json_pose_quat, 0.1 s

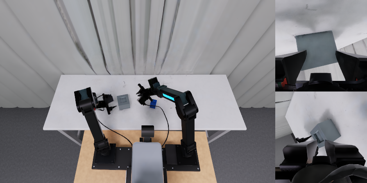R 397 55 156, 21 70 -68, -38 -58 -72, 17. L 373 246 58, 41 -71 -57, 91 36 22, 59. Camera -185 43 1132, 53 1 -85, 2 -100 0
{"right": {"position": [0.397, 0.055, 0.156], "rotation": [0.401, -0.889, 0.220, -0.018], "gripper": 0.017}, "left": {"position": [0.373, 0.246, 0.058], "rotation": [0.431, 0.539, 0.702, -0.177], "gripper": 0.059}}

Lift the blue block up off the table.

{"right": {"position": [0.394, 0.035, 0.165], "rotation": [0.382, -0.872, 0.307, 0.020], "gripper": 0.038}, "left": {"position": [0.373, 0.244, 0.056], "rotation": [0.428, 0.528, 0.704, -0.207], "gripper": 0.060}}
